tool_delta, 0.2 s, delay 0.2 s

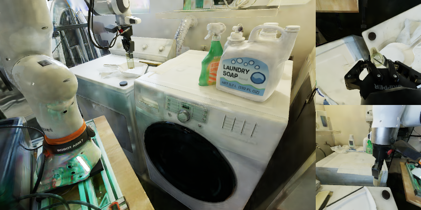R -190 261 941, -2 100 -2, -51 1 86, 47. Camera 429, -4 56 83, 100 7 0

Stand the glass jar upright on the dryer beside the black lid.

R504510556499497502460
